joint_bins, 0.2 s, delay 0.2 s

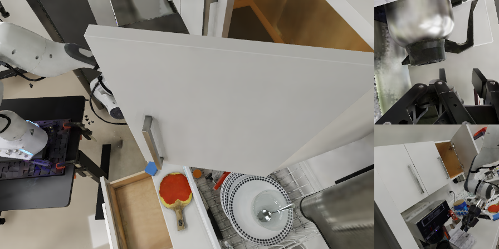R joints -1 17 9 -131 84 115 -135, 503 275 214, 4 93 -36, -98 11 18, 40. Camera 706 -511 1120, 4 45 -89, 100 -8 0

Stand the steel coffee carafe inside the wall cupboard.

135 133 127 129 130 128 124 114
